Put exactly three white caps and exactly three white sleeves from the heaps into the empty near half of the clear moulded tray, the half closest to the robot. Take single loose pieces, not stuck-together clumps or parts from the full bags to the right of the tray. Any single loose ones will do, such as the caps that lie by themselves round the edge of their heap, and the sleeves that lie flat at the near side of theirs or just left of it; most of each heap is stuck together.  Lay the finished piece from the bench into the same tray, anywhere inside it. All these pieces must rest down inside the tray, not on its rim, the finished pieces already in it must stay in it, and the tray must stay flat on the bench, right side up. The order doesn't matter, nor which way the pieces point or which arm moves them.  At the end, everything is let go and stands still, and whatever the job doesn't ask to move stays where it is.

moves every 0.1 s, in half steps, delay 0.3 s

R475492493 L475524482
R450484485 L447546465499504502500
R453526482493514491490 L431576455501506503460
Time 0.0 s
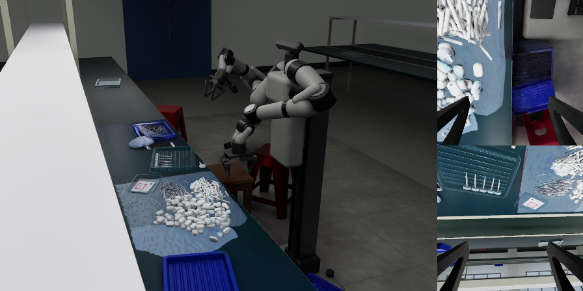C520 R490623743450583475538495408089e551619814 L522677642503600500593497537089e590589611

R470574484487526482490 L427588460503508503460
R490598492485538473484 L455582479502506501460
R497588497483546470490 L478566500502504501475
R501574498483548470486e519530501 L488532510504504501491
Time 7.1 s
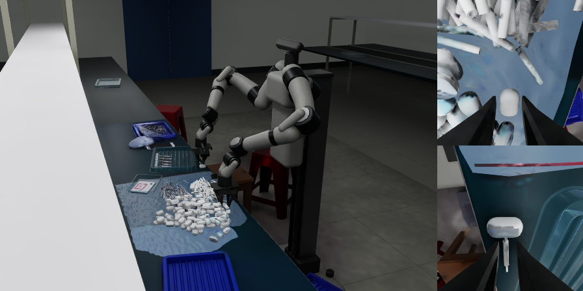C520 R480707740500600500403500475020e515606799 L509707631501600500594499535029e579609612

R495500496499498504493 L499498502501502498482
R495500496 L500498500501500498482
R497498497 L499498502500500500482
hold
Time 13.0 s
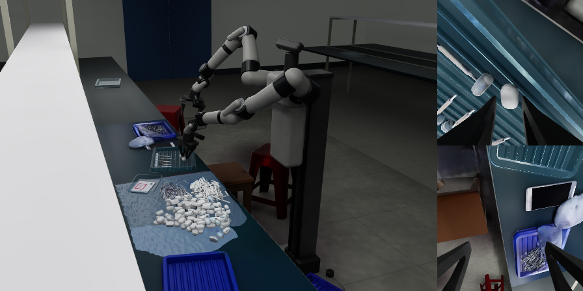C520 R461663811475597504406477473084e536555794 L459704757482598509576520438029e529621692

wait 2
L500466494
L500434487
L497426435495504502500
L500442387493506502500
L501474344489504500500
L499498331487502500500
L504500341489506500500
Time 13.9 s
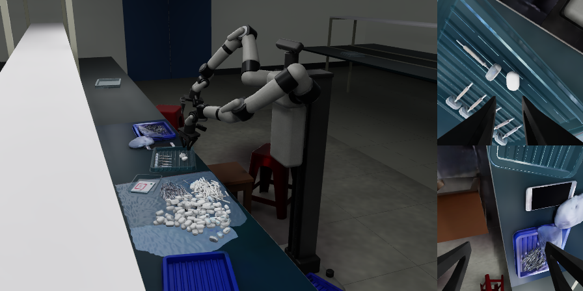C520 R461663811475597504406477473084e536555794 L461691755483598513573521435029e528619681

L508498353492510499500
L507496355492510499500
L505496357493508502500
L505496355491508501500
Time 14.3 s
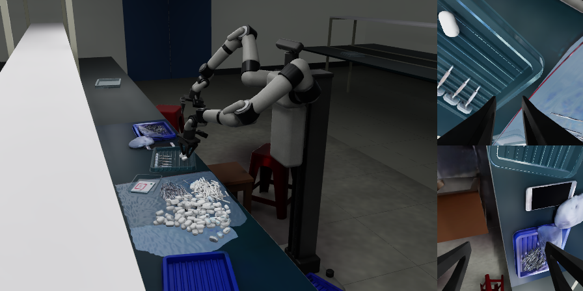C520 R461663811475597504406477473084e536555794 L463690724485599507569515430029e531615656

L507496357492510499500
L505494361494510500500
L505494361494510500500
L506494359494510500500
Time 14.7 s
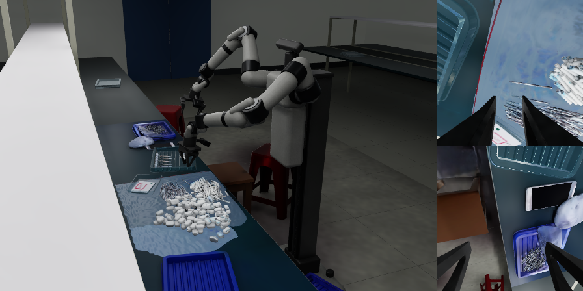C520 R461663811475597504406477473084e536555794 L466690697487599503563511423029e538609640

L505494355493510502500e536480460
L507494357491508501500e534484466
L510498359492508499500
L511500361494510500500
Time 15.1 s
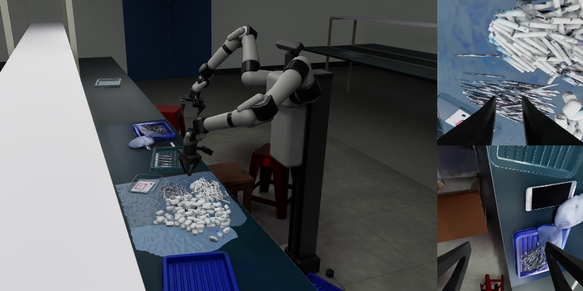C520 R461663811475597504406477473084e536555794 L469690671489599501555507417029e545603631

L509496362496508500500
L511498363496506499500
L512500366494508498500
L514506377496506499500
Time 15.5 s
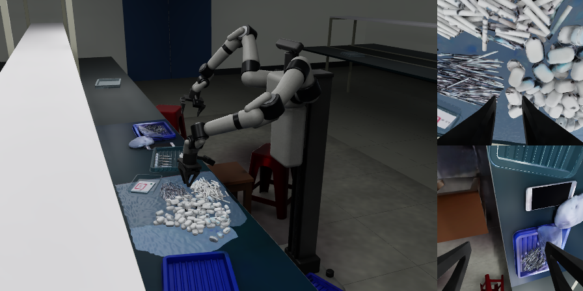C520 R461663811475597504406477473084e536555794 L471690643489599498548503413029e550601626

L512510389498504499500
L503524441
L498538478
L496530509
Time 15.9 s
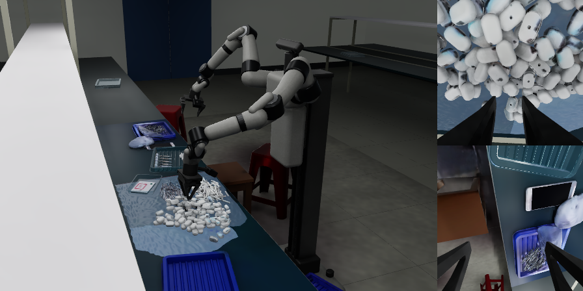C520 R461663811475597504406477473084e536555794 L473689614490599494545499411029e549601625

L498512512
L496498505
L496496500
L496496500
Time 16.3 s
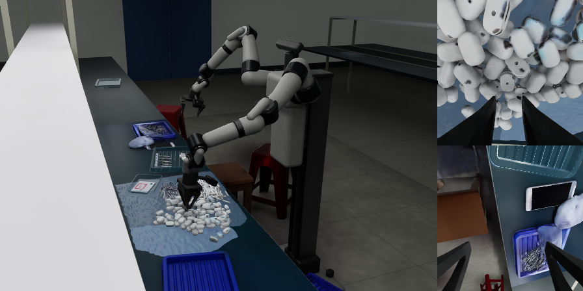C520 R461663811475597504406477473084e536555794 L473695608490599494544499410029e546606628

L497496501
L498496499
L496496499
L497498501
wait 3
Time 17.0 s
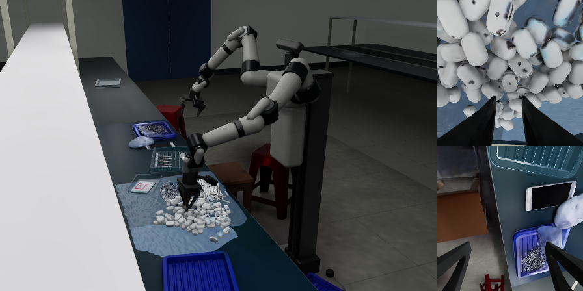C520 R461663811475597504406477473084e536555794 L473694609490599495544500410029e546606628

L500514500
L500528500
L503538497
L502544505
L500534504
L500526504
L499518504
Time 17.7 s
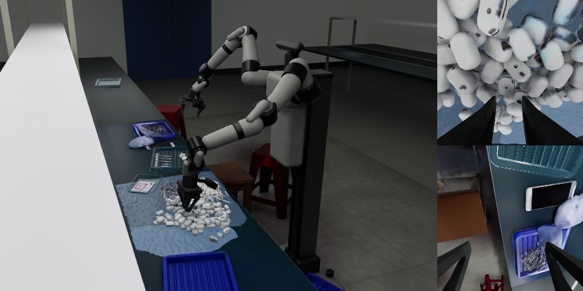C520 R461663811475597504406477473084e536555794 L473698607489599494543499410029e545608629

L501514503
L503510503
L502508501
L502506501500500500471
